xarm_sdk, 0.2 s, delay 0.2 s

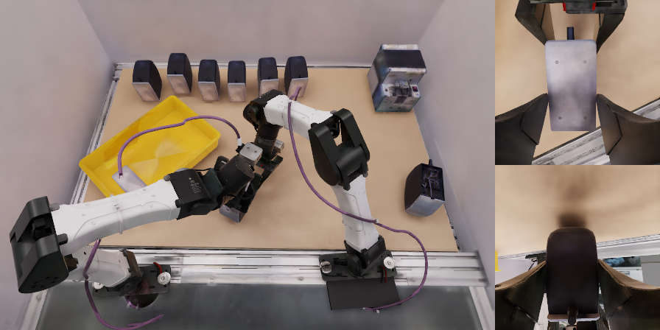R 250 -27 64, -43 26 -86, -55 -83 2, 61. L 191 11 129, 55 -34 -76, -54 -84 -1, 60. Camera -117 -5 842, 47 -2 -88, -6 -100 -1
right.set_servo_cartesian([249.7, -27.2, 63.9, 178.5, 30.3, -34.3])
right.set_gripper_position(590)
left.set_servo_cartesian([190.9, 10.9, 128.9, -179.3, -40.3, -33.3])
left.set_gripper_position(582)

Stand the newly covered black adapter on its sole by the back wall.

right.set_servo_cartesian([250.3, -27.3, 62.9, 179.1, 30.0, -33.2])
right.set_gripper_position(388)
left.set_servo_cartesian([190.9, 11.2, 128.9, -179.1, -40.3, -33.5])
left.set_gripper_position(729)
